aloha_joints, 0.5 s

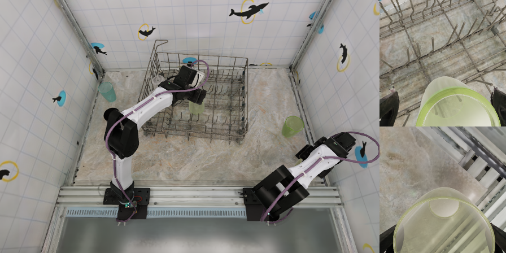R joints -56 59 44 -59 -2 -6, 114 -471 105, 18 -20 -96, -77 -64 -1, 75. L joints -37 114 98 -33 -2 -2, 442 -6 172, 56 -36 -75, -54 -84 0, 84. Camera -177 -10 954, 49 4 -87, 1 -100 -4
[-0.641, 1.994, 1.717, -0.573, -0.034, -0.036, 0.87, -0.982, 1.038, 0.769, -1.033, -0.038, -0.106, 0.78]

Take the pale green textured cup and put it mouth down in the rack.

[-0.627, 1.903, 1.792, -0.775, 0.000, -0.065, 0.88, -0.946, 1.022, 1.061, -1.386, -0.125, -0.064, 0.35]
